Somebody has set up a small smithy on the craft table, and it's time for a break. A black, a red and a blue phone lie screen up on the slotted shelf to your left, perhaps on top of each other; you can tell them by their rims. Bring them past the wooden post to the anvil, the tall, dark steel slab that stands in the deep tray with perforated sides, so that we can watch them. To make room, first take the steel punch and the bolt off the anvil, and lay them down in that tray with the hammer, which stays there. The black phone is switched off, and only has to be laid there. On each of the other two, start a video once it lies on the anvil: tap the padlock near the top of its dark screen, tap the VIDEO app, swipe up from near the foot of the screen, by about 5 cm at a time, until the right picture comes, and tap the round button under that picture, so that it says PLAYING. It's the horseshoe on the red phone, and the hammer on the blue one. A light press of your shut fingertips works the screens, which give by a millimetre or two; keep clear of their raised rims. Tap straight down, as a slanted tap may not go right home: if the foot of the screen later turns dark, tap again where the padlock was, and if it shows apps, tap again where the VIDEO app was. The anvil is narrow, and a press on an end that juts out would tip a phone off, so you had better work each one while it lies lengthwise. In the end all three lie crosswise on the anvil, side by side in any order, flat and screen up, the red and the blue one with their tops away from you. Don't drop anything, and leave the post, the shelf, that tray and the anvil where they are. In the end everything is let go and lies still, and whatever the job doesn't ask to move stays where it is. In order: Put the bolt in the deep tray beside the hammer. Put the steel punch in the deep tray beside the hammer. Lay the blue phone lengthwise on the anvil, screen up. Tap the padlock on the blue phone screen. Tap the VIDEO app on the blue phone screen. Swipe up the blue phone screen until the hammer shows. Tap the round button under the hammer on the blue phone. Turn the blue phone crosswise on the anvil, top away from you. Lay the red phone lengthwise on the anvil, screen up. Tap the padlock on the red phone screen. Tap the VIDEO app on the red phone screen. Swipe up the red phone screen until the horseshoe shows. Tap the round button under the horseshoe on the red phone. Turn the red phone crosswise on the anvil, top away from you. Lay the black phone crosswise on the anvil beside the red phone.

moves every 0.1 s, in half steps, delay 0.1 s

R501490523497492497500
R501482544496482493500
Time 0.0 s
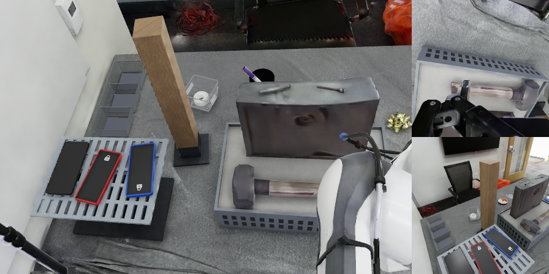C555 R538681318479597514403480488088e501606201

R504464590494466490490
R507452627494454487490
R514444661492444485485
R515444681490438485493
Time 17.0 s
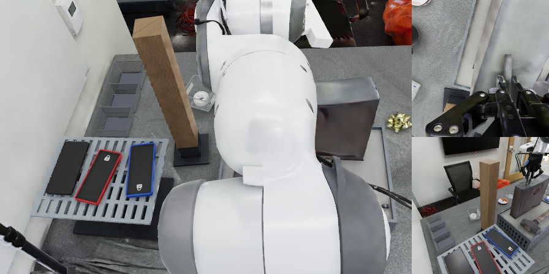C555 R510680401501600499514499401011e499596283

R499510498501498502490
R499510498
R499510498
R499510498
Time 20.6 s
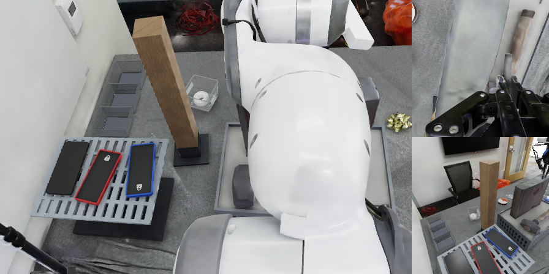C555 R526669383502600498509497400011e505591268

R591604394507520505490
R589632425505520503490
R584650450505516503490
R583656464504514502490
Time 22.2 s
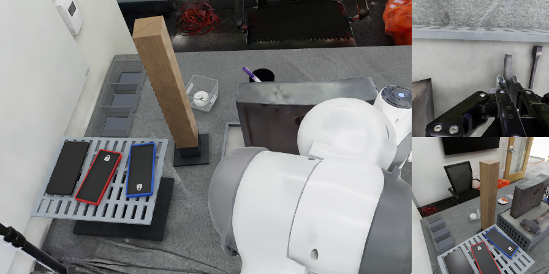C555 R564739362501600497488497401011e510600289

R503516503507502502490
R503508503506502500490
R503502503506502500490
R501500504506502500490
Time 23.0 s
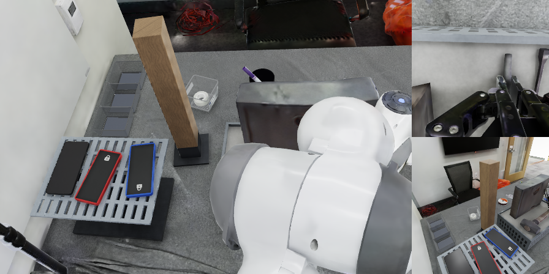C555 R564742362500600498488499401011e510601291

R499502496
R499502496
R498502494
hold
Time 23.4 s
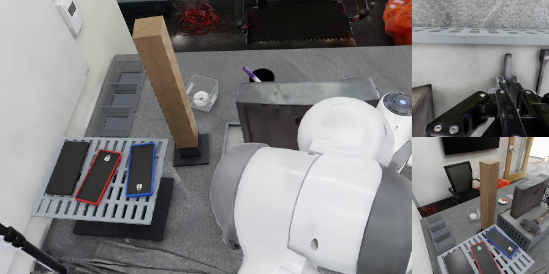C555 R564742362500600499487499401011e510601291

hold
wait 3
R499496498500500500514
R499494498500500500511
R499470498500500500511
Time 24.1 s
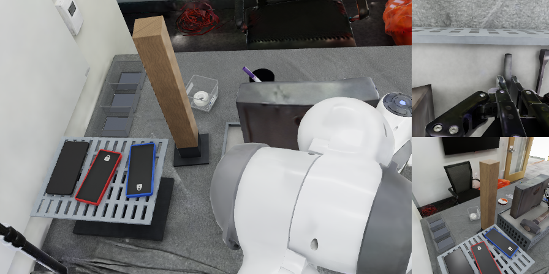C555 R564742362500600500487500401016e510601291

R501444502
R498396501
R495356497
R468328494498496501500
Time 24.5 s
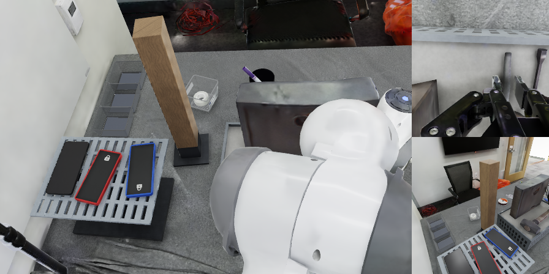C555 R565736363501600501488501401022e510599286

R441314493498490501500
R400334489497472500509
R369358484497458500509
R344390480496448498513
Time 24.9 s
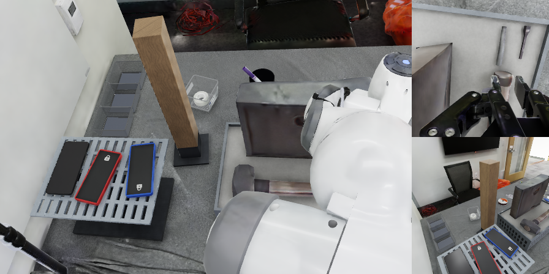C555 R556712364499600502500502400028e510592268

R333412476495446497506
R330426476496442495510
R334432478496440495506
R337438481496438495512
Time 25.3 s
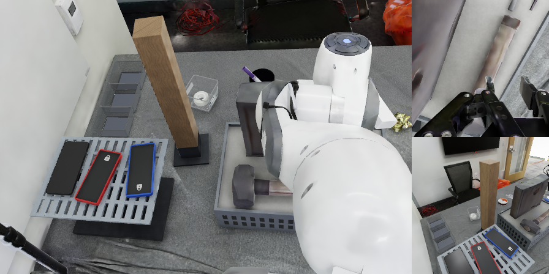C555 R529699364498600502529502404041e509590254

R341444485498438494506
R342452490498438494512
R342458495498438494507
R340466502498438494511
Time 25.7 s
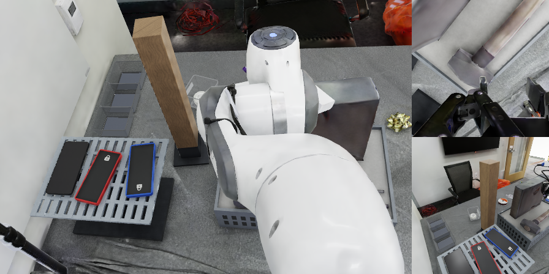C555 R501692363498600502559503419054e509590248

R338470509496438495507
R333476519495438497511
R331482529495438497506
R329494538493438495510
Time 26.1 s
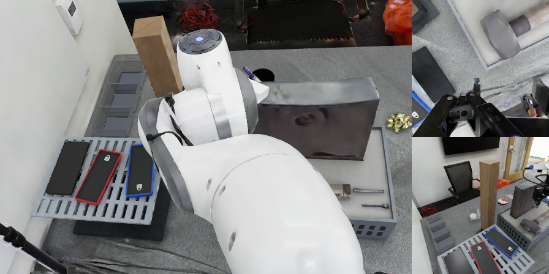C555 R475689363498600503582503443067e506589250

R328504544493440495506
R327514551492440494511
R326520557492440494506
R335522557495444494509
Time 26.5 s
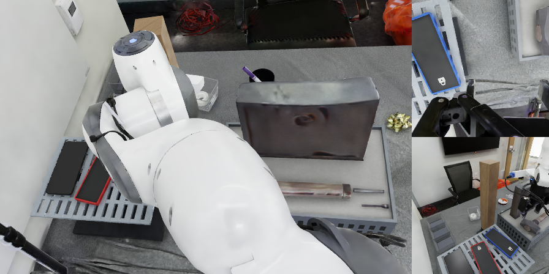C555 R448689366498600503596503473080e498590260

R346522555495448494500
R378518549495460494507
R404512542493470495500
R444506530493482495500
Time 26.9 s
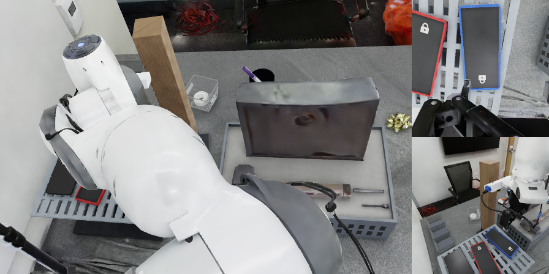C555 R426693372498600503600502500087e488593271

R472500522493492495500
R488496513495498497500
R494494508495500497500
R497494505495500497500
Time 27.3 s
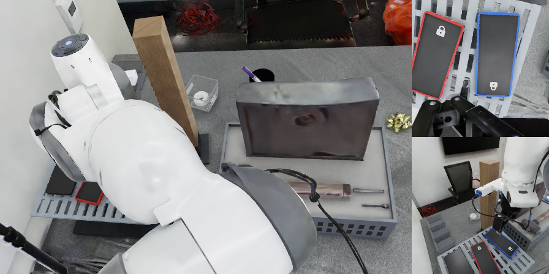C555 R421694375498600502600502506088e484595276

R498496504496502495500
R497498505
R498502504
R500502503
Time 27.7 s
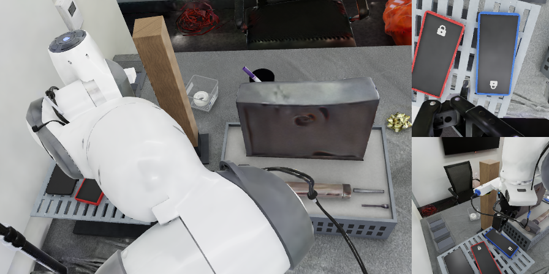C555 R420693375499600500600501506088e483595276

hold
hold
hold
hold
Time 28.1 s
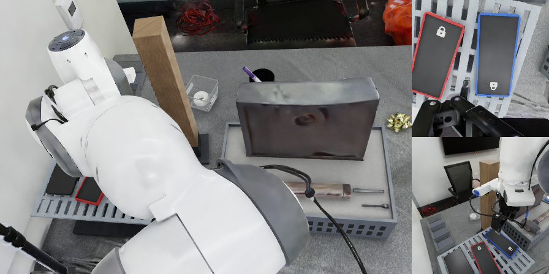C555 R420693375500600500600500506088e482596277

hold
R500522500
R498546501
R497584503
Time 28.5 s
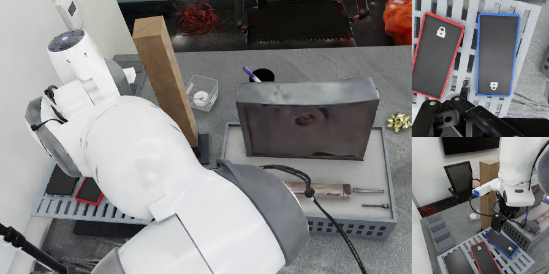C555 R420694375500600500600500505088e482596278

R492614507
R492616507501502502500
R493606504
R494580502
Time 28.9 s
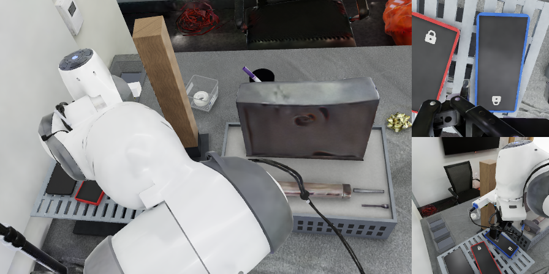C555 R420708376502600499600498505088e479599282

R493558501
R494540500504502505500
R496530498504502505500
R495520497504500505500
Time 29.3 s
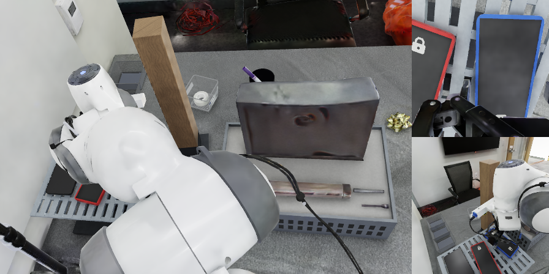C555 R420717376502600498600498504088e476601285

R495514497502500506500e514498504
R495508497502500506500e515496502
R499506498504500505500
R501506502
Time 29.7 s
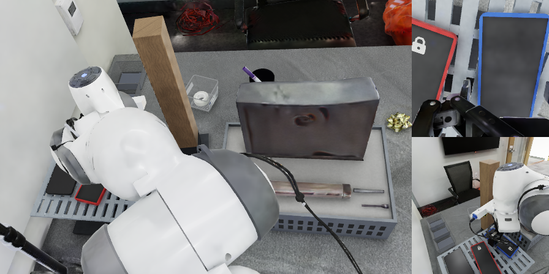C555 R419718376502600498600499504088e476602286

R501506502
R504504499
R506502498
R506498498
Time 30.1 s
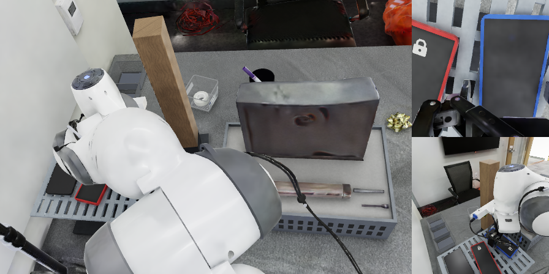C555 R419719376500600499600500504088e477602286

R505494496
R503492497
R503494497
R502496499
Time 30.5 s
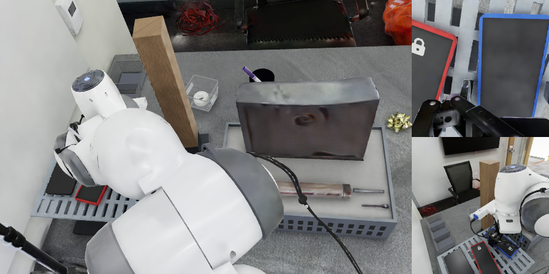C555 R419719376500600500600500504088e477601286

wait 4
R501506502
R501510502
R500514503
R498518504
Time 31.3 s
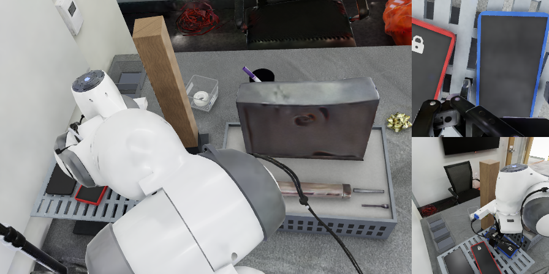C555 R420719376500600500600500504088e478601286

R497516505
R497512505
R495510507500500500468
R497510508500500500468
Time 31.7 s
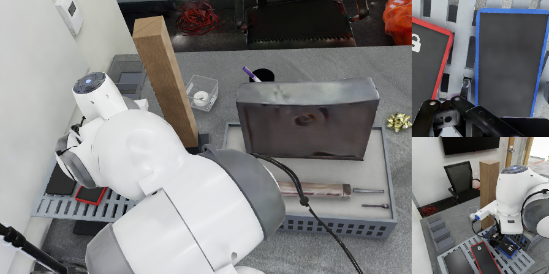C555 R420720375500600500600500504086e478601286

R497510508500500500472
R497510508500500500482
R498510507500500500485
R498510507500500500485
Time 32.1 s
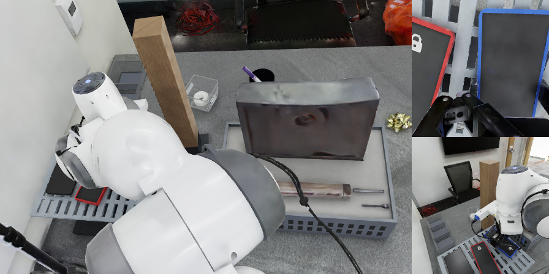C555 R420720375500600500600500504071e478601286

R498510507500500500485
R498510507
R498510507
R498510507
R498510507
R498488507
R498466507
R498448507
R498430507
R500436500
R502448496
R505462493
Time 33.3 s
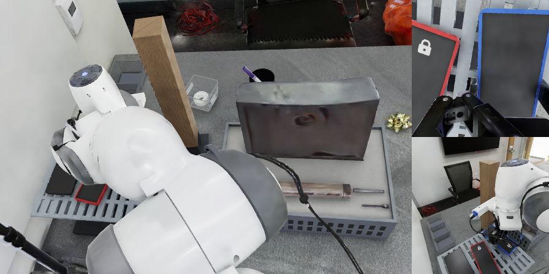C555 R419715377499600501600500504071e478600285

R505472490
R505476490
R503476492
R503476495
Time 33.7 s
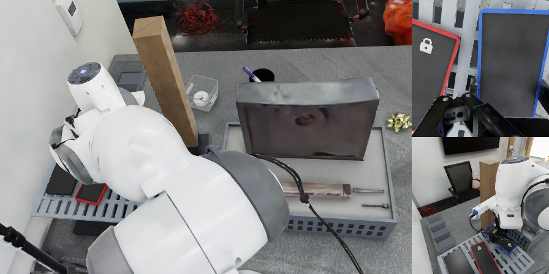C555 R419714377500600501600500504071e479600284

R502482496
R500490497
hold
hold
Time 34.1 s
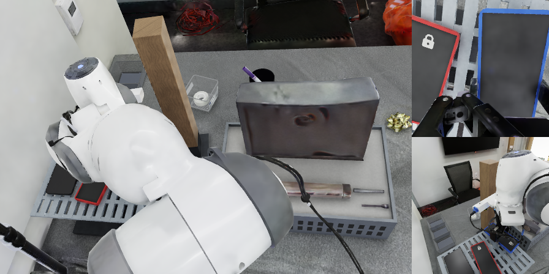C555 R419711376500600500600500504071e479599283

R500504500
R498504501
R498504501
R498504501
R498504501
R498504501
R498504501
R498504501
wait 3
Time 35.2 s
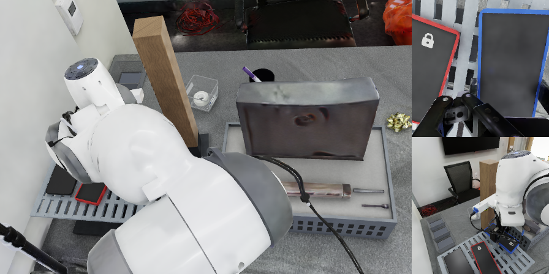C555 R419711376500600500600500504071e479599283

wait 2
R516486500500510500490
R533472495500520500490
R565444489500540500490
R591420476500556500490
R616398462500570503490
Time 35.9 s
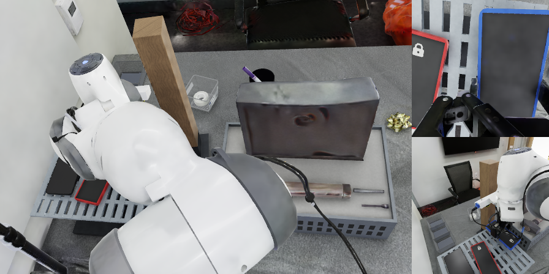C555 R424708378501600500600499494071e481598282

R632386453500578503490
R642382447500584503490
R644384446500586503490
R644396451501586502490
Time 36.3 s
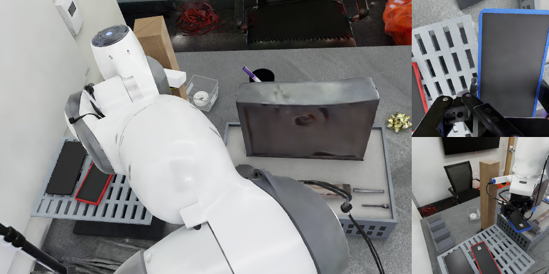C555 R443692376501600500590499457071e491593272

R644406458500586500490
R644420470500586500490
R644430483500586500490
R649442497500574500490
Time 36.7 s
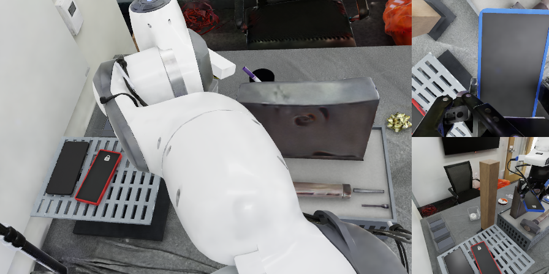C555 R465677373500600500564500423071e500590261

R654448509500562500490
R656458526500554500490
R655464537502548499490
R652474553500546497490
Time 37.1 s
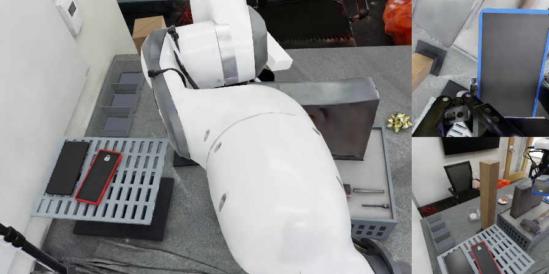C555 R489670376499600500537500407071e504590258

R649484564499544498490
R648494575497544497490
R646498582496542498490
R639502583496542501490
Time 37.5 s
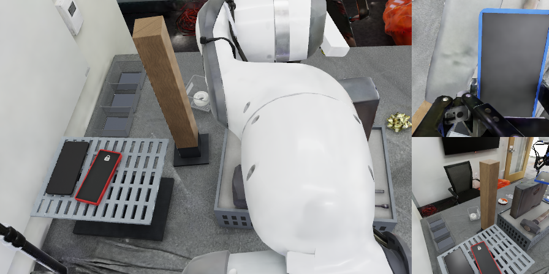C555 R515668383501600502517501401071e505590263

R632502584497542503490
R608522575497536503490
R586538565498530504490
R549554547498520504490
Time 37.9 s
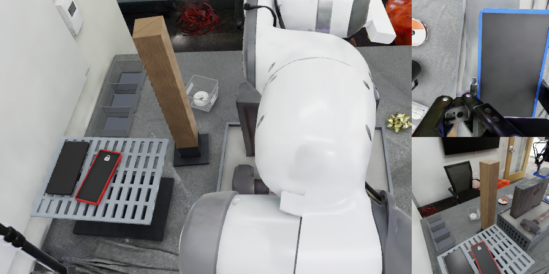C555 R536670393502600501498501400071e505594276

R523560536498514504490
R507552529501508504490
R499544523504506505490
R496532520505506506490
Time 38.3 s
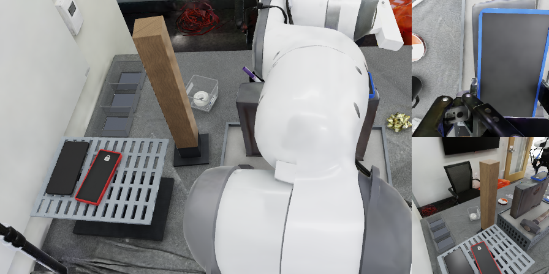C555 R541679396502600497493497400071e505597284

R496526514505504506490
R495516510505504506490
R495512507507504505490
R495510507505504506490
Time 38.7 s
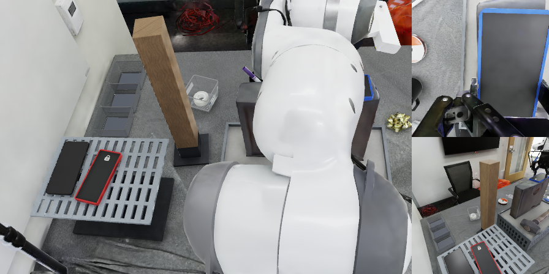C555 R541681397503600497492497400071e504597286

R495510507505504506490
R495510507505504506490
R495510507505504506490
R495510504504504505490
R496508501
R496506501
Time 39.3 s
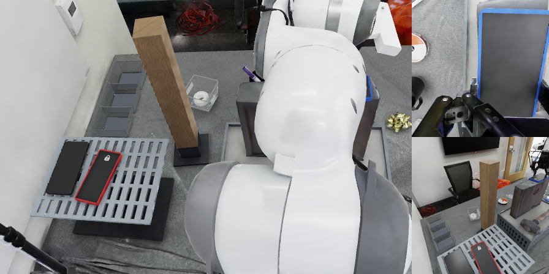C555 R541682398501600499491499400071e505597286

R496506501
R496506501
R496506501
R497504500501500502514
